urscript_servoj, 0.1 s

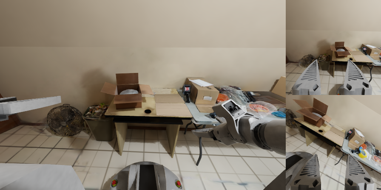R joints -137 -63 64 -167 113 -62 -56, 124 -263 223, 78 1 -63, 32 -87 37, 119. L joints 139 8 -139 -167 -141 65 3, 15 337 416, 94 1 -35, 2 -100 2, 119. Base. Head 0 27. Camera -243 24 570, 89 1 -46, 1 -100 0
servoj([-2.3976, -1.0948, 1.1202, -2.9143, 1.9779, -1.0865, -0.9817]) # right
rq_move(1) # right
servoj([2.4225, 0.1433, -2.4268, -2.9196, -2.4594, 1.1404, 0.0524]) # left
rq_move(2) # left
set_base([0.000, 0.000, 0.0000])
set_head([0.0000, 0.4770])

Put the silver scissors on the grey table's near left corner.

rq_move(2) # right
set_base([0.010, 0.000, -0.0004])
